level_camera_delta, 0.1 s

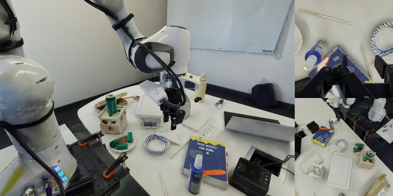R 78 343 468, -2 100 2, -41 -3 91, 50. Camera 626, -1 44 90, 100 3 0

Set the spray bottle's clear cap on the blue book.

R576519444498497498501
